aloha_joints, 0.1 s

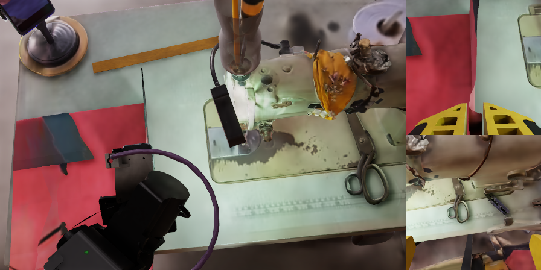R joints -13 77 97 -83 -5 -10, 274 -277 298, 45 -1 -89, -2 -100 -1, 93. L joints -38 52 36 -41 -30 -35, 231 154 135, 69 10 -72, 12 -99 -2, 9. Camera 5 4 863, 40 7 -91, 3 -100 -7
[-0.666, 0.901, 0.631, -0.708, -0.530, -0.609, 0.09, -0.219, 1.345, 1.689, -1.451, -0.093, -0.178, 1.00]

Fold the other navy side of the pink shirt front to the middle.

[-0.526, 0.810, 0.556, -0.651, -0.531, -0.560, 0.00, -0.219, 1.345, 1.689, -1.451, -0.093, -0.178, 1.00]
